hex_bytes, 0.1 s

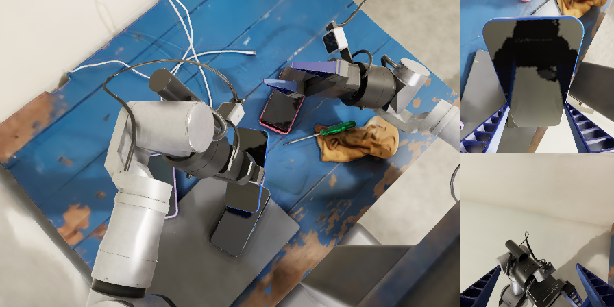R 92 641 307, -92 -38 4, -38 92 14, 102. L 25 736 126, 43 90 -6, 86 -43 -27, 76. Camera 907, 0 97 23, 100 0 0

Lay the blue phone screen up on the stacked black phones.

8158017E58008008000027877F286D8A677683FA98
